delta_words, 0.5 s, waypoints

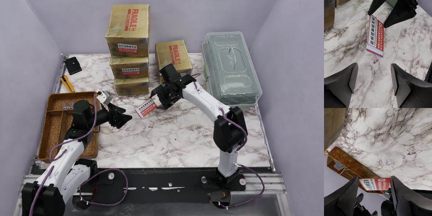R -23 842 470, -38 89 26, 57 44 -69, 52. L -159 808 389, 80 22 55, 59 -37 -72, 54. Camera 982, 1 89 46, 100 -1 0

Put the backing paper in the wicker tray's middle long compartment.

R left 2 up 16 away 2 tipaway 2 tipleft 2 close 6 L left 1 down 2 away 1 tipnear 1 open 1
